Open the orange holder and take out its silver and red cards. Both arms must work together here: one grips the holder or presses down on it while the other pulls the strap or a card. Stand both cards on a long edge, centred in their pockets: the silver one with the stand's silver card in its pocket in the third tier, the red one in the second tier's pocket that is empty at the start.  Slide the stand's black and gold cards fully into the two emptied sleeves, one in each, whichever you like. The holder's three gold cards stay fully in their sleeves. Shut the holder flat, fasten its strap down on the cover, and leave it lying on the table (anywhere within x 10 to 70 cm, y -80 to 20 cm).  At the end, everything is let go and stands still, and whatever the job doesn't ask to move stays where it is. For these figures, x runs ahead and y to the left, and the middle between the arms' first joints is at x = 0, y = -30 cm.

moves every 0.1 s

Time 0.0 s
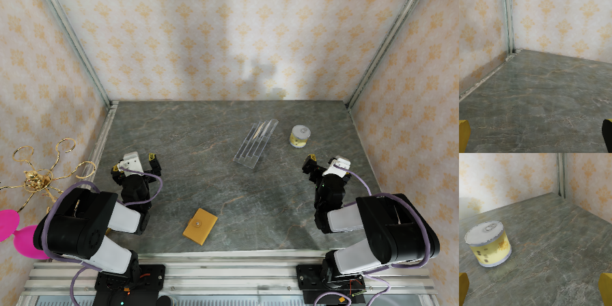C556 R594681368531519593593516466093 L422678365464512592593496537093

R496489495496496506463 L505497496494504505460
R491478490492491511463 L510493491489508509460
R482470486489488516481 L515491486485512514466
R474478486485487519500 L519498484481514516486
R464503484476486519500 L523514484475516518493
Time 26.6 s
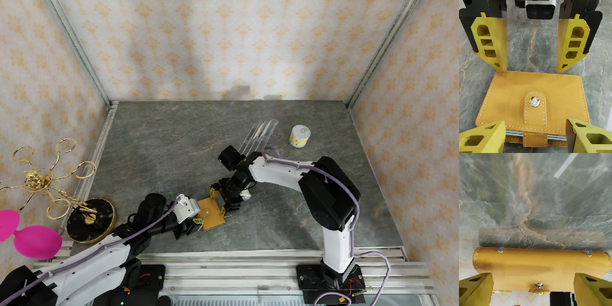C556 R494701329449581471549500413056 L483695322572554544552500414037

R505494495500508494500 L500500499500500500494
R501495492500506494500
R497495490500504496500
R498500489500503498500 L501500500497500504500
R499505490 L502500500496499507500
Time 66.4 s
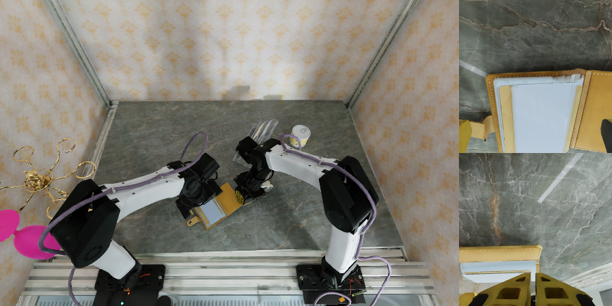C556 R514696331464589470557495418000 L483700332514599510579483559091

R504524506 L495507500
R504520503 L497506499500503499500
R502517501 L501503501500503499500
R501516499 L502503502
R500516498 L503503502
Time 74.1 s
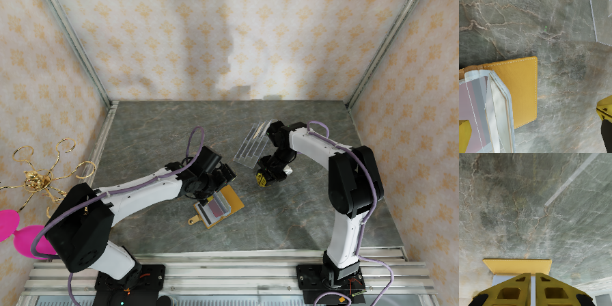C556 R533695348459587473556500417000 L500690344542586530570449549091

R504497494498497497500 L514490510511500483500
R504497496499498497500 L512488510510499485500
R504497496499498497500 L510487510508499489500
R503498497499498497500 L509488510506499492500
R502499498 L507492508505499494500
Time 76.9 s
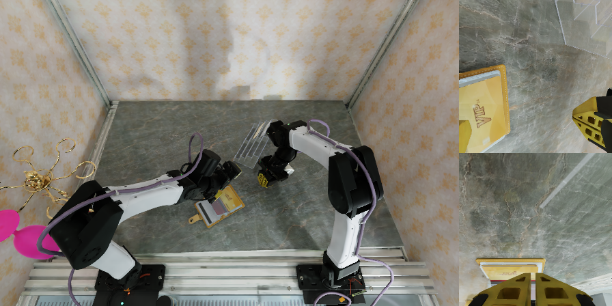C556 R534694347463588470558497418000 L506689348555573540560432543091

L478487482
L481495485503506505460
L484508487506512510460
L482516485509517514460
L482514485512520514460
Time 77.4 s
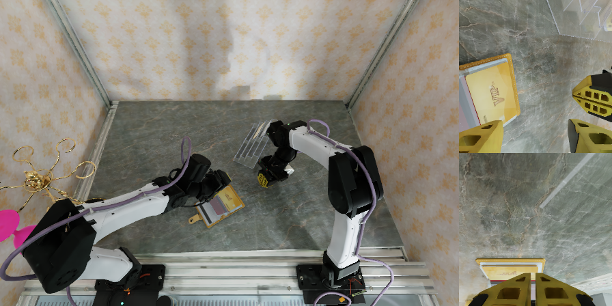C556 R534695347463588470558497418000 L501685343557571542565431530033

L484509486515522514460
L485507488516522513476
L486507488516523514494
L486508488516523514500
L486508488517523514500
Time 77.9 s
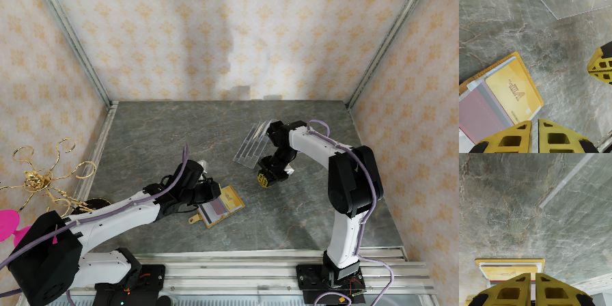C556 R534695347463588470558497418000 L497685338557570542578437498000

L486509487516522514500
L486510488517522514500
L487510489517522513500
R491500494501501500540 L487511488517523513500
R482501487501501499540 L488510489517523513500
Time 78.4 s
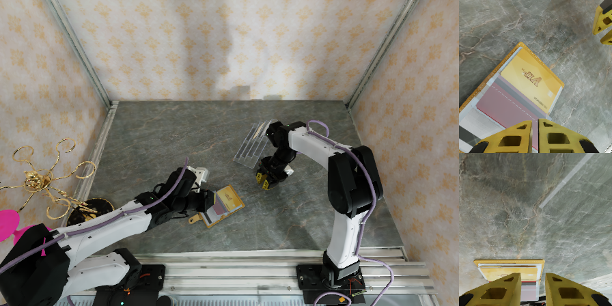C556 R533696345463588469558496419027 L493687333558570542582453467000

R474500483502501499535 L489509491518523512500
R471495485504502499511 L490509491518522512500
R471491491506504499506 L491511491519522512500
R471488494507505500500 L492510493519522511500
R480487500507505500500 L496506497515517508500
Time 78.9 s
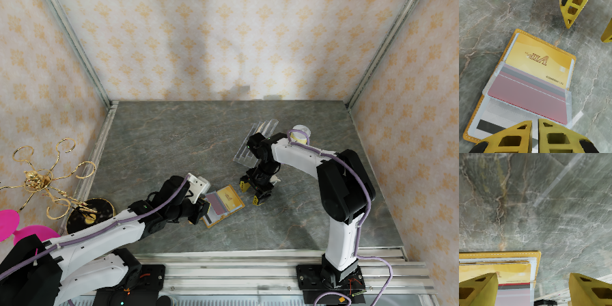C556 R522699336467588467560493420049 L489691329558570541575473440000

R482488503506505500500 L497505498514516507500
R483489505506505500500 L498504499513515506500
R482490505506504500500 L497506498513515506500
R485489505506503500500 L498504499509511505500
R487490509506503500500 L499503500509510504500
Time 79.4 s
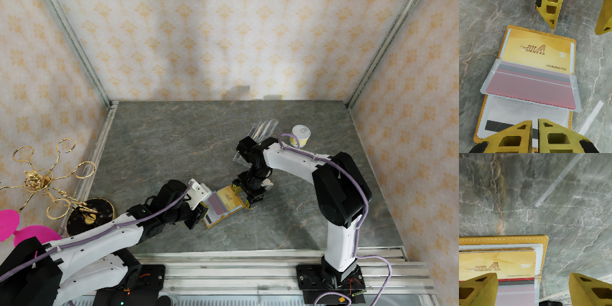C556 R516699333468589469558492419049 L488693327559570542567487427000

R488490513506503500500 L500502501508509503500
R487490515506503501500 L499504500507508503500
R486491515506502501500 L499504500506508503500
R487494514505502501500 L500504500506508503500
R488496513505502500500 L500504500506508503500
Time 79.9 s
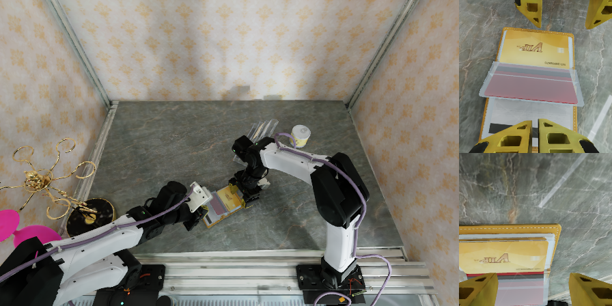C556 R512699334468590471557494418049 L488694327559569542561496421000

R488496513505502500500 L499504500506507503500
R490495513505502500500 L499504500504506502500
R492494513504502501500 L500503501502504501500
R495494512504502501500 L500502501501503500500
R495494512504501501500 L500502501
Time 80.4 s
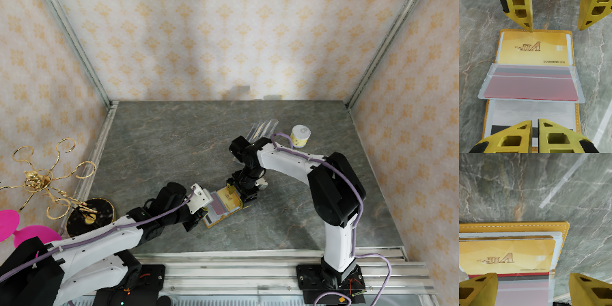C556 R511699334468590471557494418049 L488695327560568542558500419000

R495494512504501501500 L500502501
R496494511504501501500 L500503500
R497495509503501500500 L500503499
R499497506 L500503499
R500498504 L499502499
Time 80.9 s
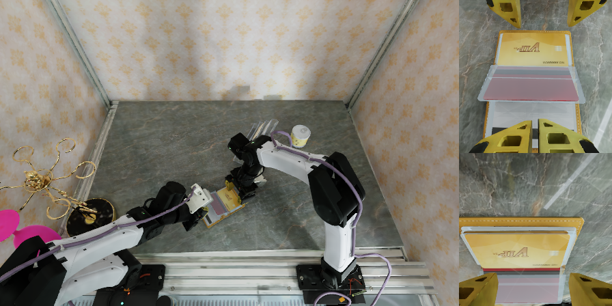C556 R509697337467591475556497417049 L488695327561568541556500417000

hold
R502501499
R501501499
hold
hold
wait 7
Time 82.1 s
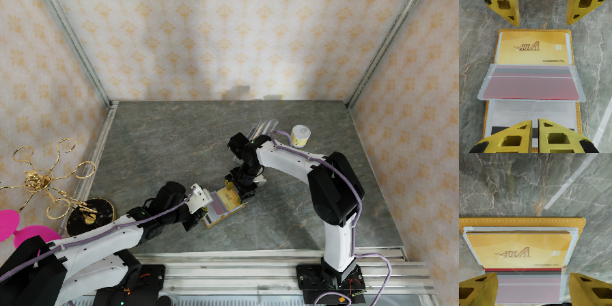C556 R509698337467591475556497417049 L488695327561568541556500417000

R493501497500501500500
R485502495500502500500
R480507494500503500500
R478511495501503501500
R482511499502503502500
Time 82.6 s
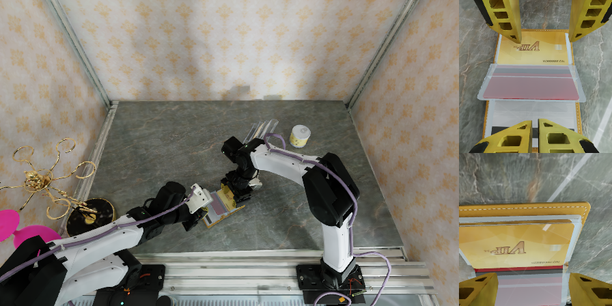C556 R505699334468591474554494416049 L488695327561568541556500417000

R488510503503503502500
R493510504502502502500
R497512502
R499515500
R501515500
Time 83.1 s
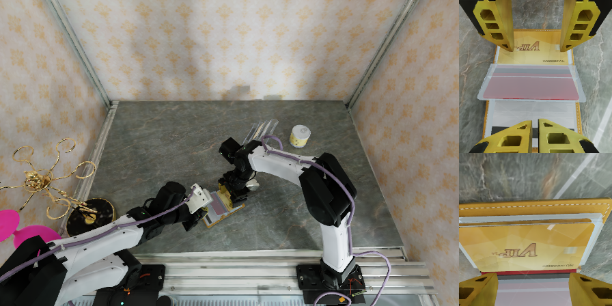C556 R503701335467591475553496415049 L488695327561568541556500417000

R503515500
R505515500
R505515500
R504513500
R504512500
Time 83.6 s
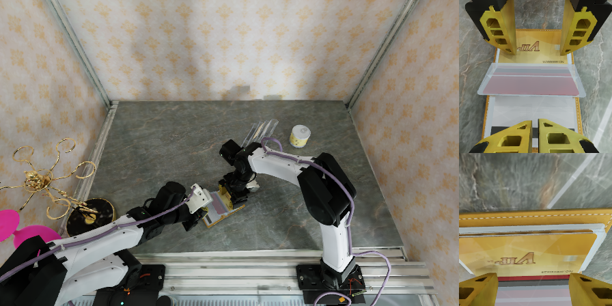C556 R503703335467591475553496415049 L488695327561568541556500417000

R504512500
R504512500
R504512500
R504511500
R504511499
R504511499
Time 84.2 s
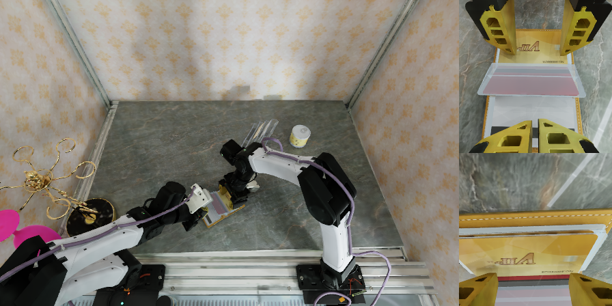C556 R503703335465590475552496415049 L488695327561568541556500417000

R504511499
R504511499 L500500500486485491528
R504511499 L500500500472470482528
R504511499 L500500500461457475519
R504511499 L500500501455451471500
R504511499 L500499501452447469500
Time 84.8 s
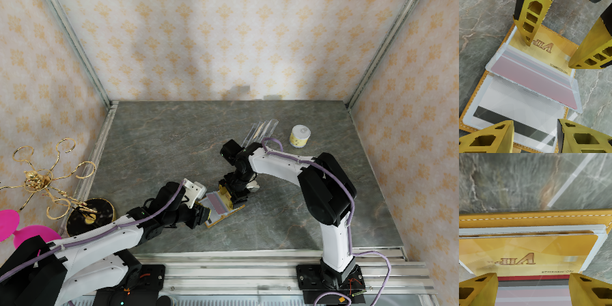C556 R503703335465590475552496415049 L487696327560569541578461451027

R504511499 L500499501451446468500
R504511499 L500499501450445467500
R504511499 L500499502450444467500
R504511499 L502499508466461472500
R504511499 L503499514482477477500
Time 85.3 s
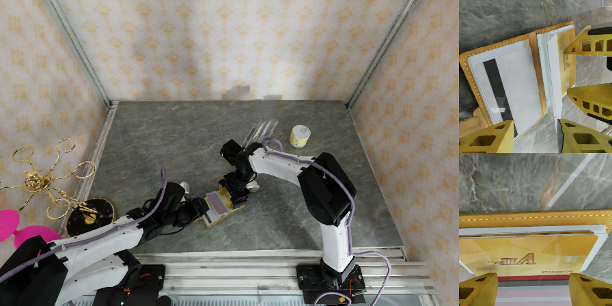C556 R503703335465590475552496415049 L486697327560569540564428529027

R504511499 L505499519496490480500
R504511499 L509495520503497481500
R504511499 L513488516507501485500
R504511499 L515488513507502489500
R504511499 L515491510506502493500
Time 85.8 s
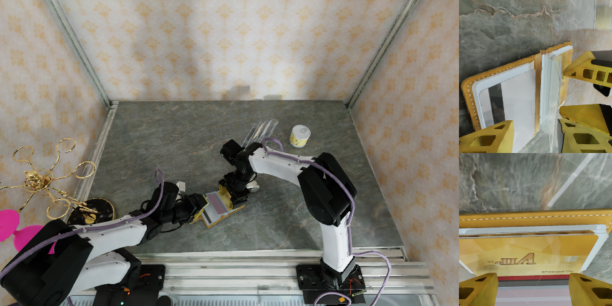C556 R503703335465590475552497415049 L486700332566561543550421535027

R504511499 L514495508504502495500
R504511499 L513496507504501496500
R504511499 L513498508503501497500
R504511498 L514500508503501498500
R504511497 L512501506
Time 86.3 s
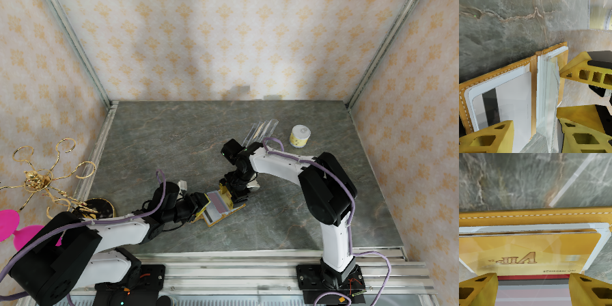C556 R503703336465590476552497414049 L487700333568558544548419533027

R504511497 L500500500500500500500
R504511497 L500500500
R504511497 L497498496
R504511497 L497499496
R504511497 L497499497
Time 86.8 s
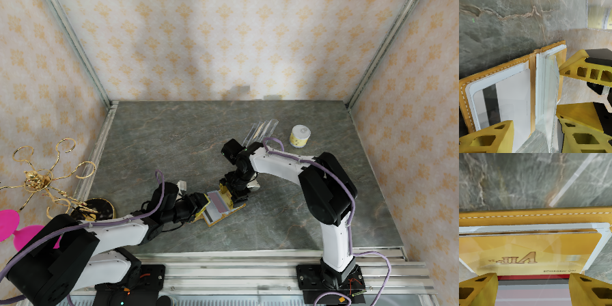C556 R503703336464590476551497414049 L487699332569558544547418533027

R504511497 L499501498
R504511496
R504511496
R504511497 L499497503500501501494
R504511497 L498493506501501501494
R504511497 L498488509
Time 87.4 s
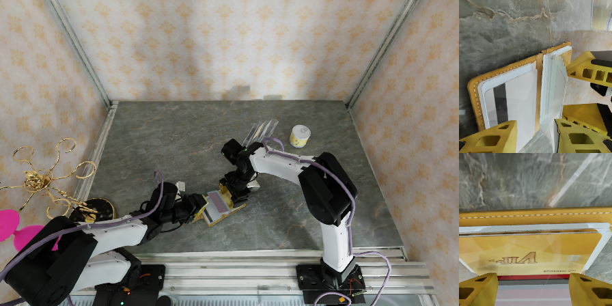C556 R503703336464590476551497414049 L486700332567560544548420535022

R504511496 L501483512503503500500
R504511497 L507485512504504499500
R504511497 L511489511504504499500
R504511497 L511492508504504499500
R504511497 L512494509504503499500
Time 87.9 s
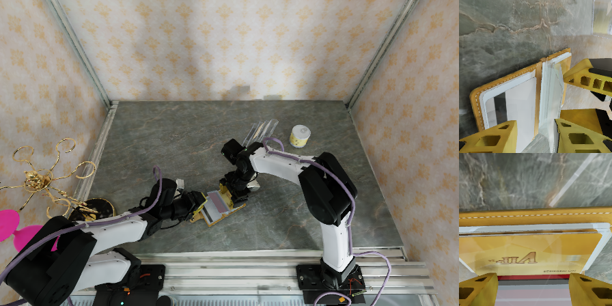C556 R503703336464590476551497414049 L485699334566561543549421537022

R504511497 L514492511505503498500
R504511497 L515490513506503497500
R504511496 L517488514507503497500
R504511497 L517490513506503497500
R504511497 L517490512506502497500
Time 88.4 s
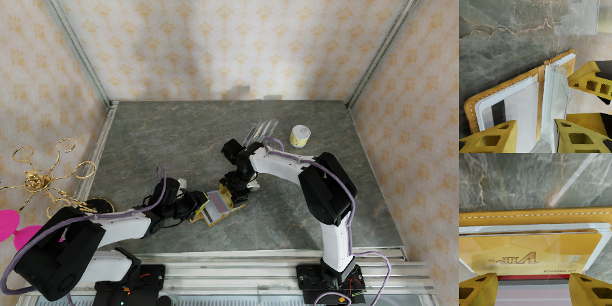C556 R503703336464590476552497414049 L486701335567562542550422537022

R504511497 L514489512506502497500
R504511497 L513487511506501497500
R504511497 L511486511506501497500
R504511497 L511487511506501497500
R504511497 L511487511506501497500
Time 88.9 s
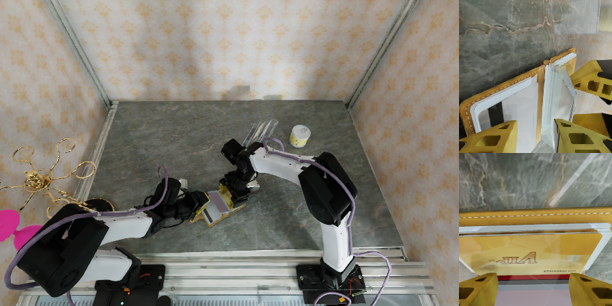C556 R503703336464590476552497414049 L487701335567561541550421536022

R504511497 L511487511506501497500
R504510497 L509488510505500498500
R504510497 L505491508504500499500
R504510497 L502496504
R504510497
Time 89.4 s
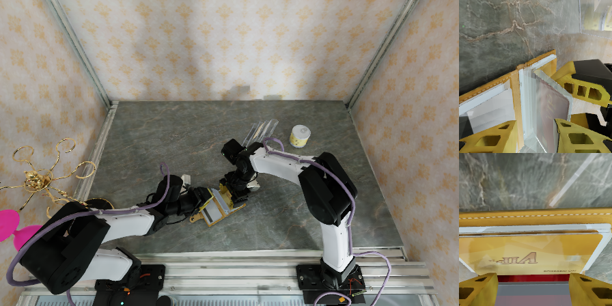C556 R503703336464590476552498414049 L490698338569558544548418531022

R504510497
R504510497
R504510497
R504510497 L497499498
R504510497 L495498496
R504510497 L493496495
R504510497 L491495493
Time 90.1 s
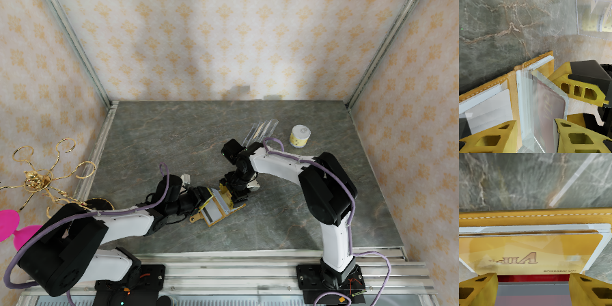C556 R503703336464590476552498414049 L490697338569557545548418531022

R504510497 L491498493
R504510497 L492503493
R504510497 L492507493497500502500
R504510497 L492507493497500502500
R504510496 L492507494497500502500
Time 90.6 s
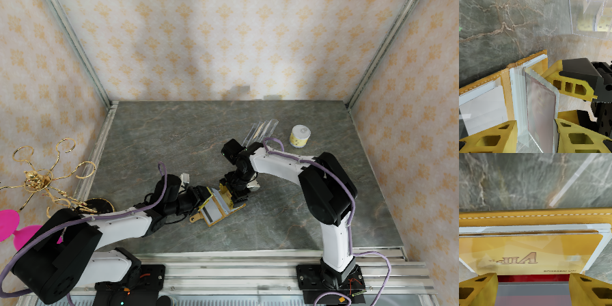C556 R503703336464590476552498414049 L490695338569556545547417530022

R504510497 L492506494497500502500
R504510497 L494506494
R504510497 L496505493
R504510497 L498505494
R504510497 L499503496
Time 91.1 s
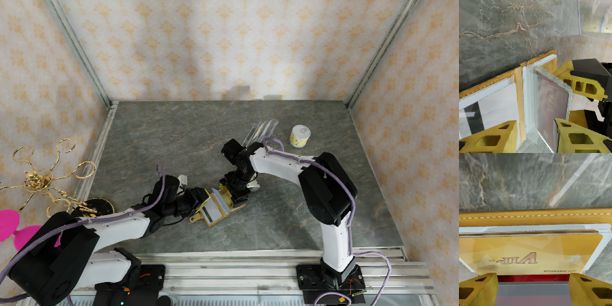C556 R503703336464590476552498414049 L488697336568559544549419532022

R504510497
R504510497
R504510497
R504510497
R504510497
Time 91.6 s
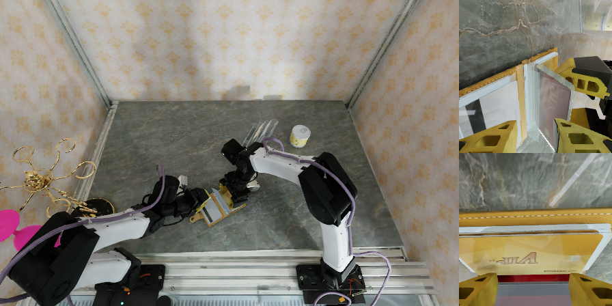C556 R503703336464590476552498414049 L488697336568559543549419532022

R504511497
R504510497 L502494498497500505516
R504510497 L504488495493500511516
R504510497 L509483495491500517509
R504510497 L513482497490499520500
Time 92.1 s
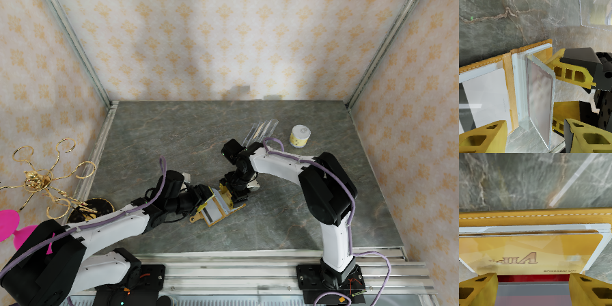C556 R503703336464590476552498414049 L491691335566565539555424534037

R504510497 L511494495487498524500
R504510497 L506505493485496525500
R504510497 L499513494487495521500
R504510497 L495517497490494516500
R504510496 L494518500494494511500
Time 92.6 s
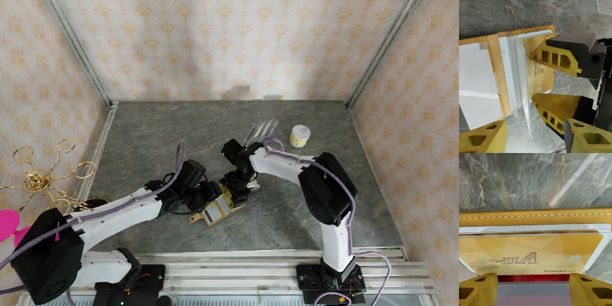C556 R503703336464590476552498414049 L495690333552580529569440541037

R504510497 L500515504497495507500
R504510497 L504510506499496504500
R504510497 L506506507500496503500
R504510497 L507505509501496502500
R504510497 L509505510502496501500
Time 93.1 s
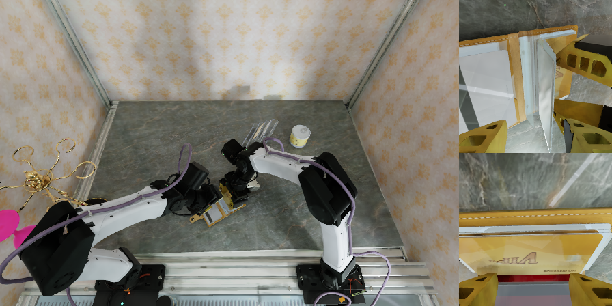C556 R503703336464590476552498414049 L495695332548584526571445544037

R504510497 L510504512502496501500
R504510497 L509502511503496500500
R504510497 L507500510503497500500
R504510497 L507497509503497500500
R504510497 L506498508502497501500
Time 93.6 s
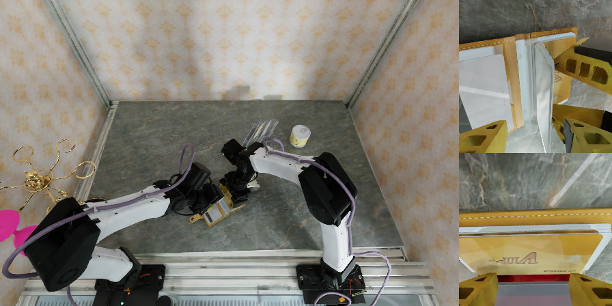C556 R503703336464590476552498414049 L496696333548583527571445544037

R504510497 L505499507502497501500
R504510497 L505499507502497501500
R504510497 L505497507502497500500
R504510497 L504496507502498500500
R504510497 L503496506
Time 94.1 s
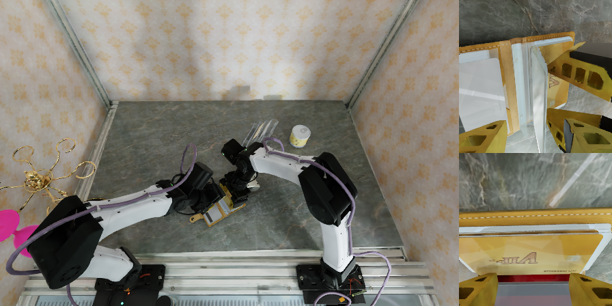C556 R503703336464590476552498414049 L496696335547584529570445545037

R504510497 L502498503
R504510497
R504510497
R504510497
R504510497
R504510497 L500501499500500500462
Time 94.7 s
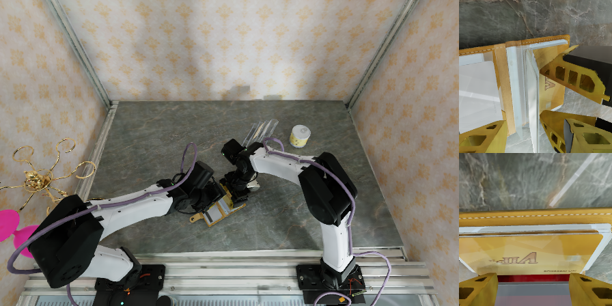C556 R503703336464590476552498414049 L497695335547583530570445545026

R504510497 L500501499500500500462
R504510497 L499501499500500500485
R504510496 L502499501
R504510497 L502499501
R504510497 L502499501
R504510497 L502499501
R504510497 L502499501
R504510496 L502499501
R504510497 L502499501
R504510497 L502499501
R504510496 L502499501
R504510496 L502499501
R504510497 L502499501
R504510496 L501499501
R504510497
R504510497 L499497500
R504510496 L496495498
R504510496 L493496496504500494497
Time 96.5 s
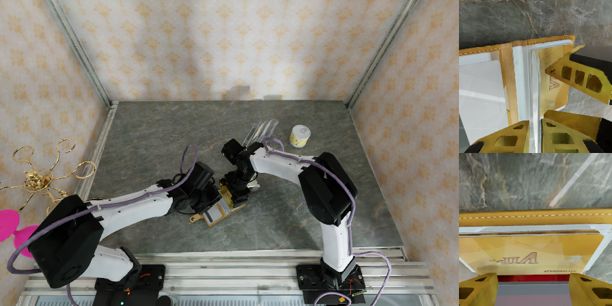C556 R503703336464590476552498414049 L496696335546584530570445545004

R504510497 L490496494507500489497
R504510496 L488497493509500484497
R504510496 L489498491509501483497
R504510497 L491499493506501488498
R504510496 L492500494505501489498
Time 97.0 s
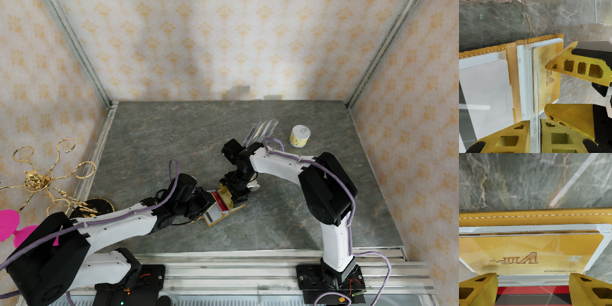C556 R503703336464590476552498414049 L493696333560569540558428537003

R504510496 L493502494505501489498
R504510496 L492502493506501488498
R504510496 L492503493506501488498
R504510497 L492504493506501488498
R504510497 L493504494505501490498
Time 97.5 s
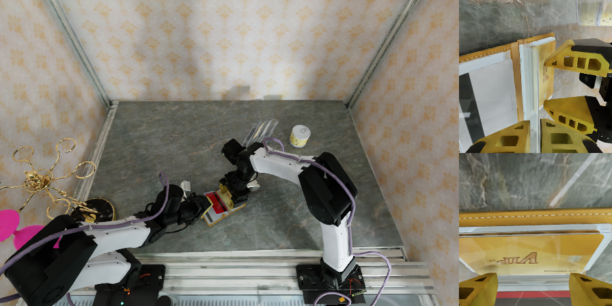C556 R503703336464590476552498414049 L491697332570554547546416529003

R504510497 L496503496502502494498
R505510497 L498502497500502497498
R505510496 L498502497
R505510496 L498501497
R505510496 L498501497
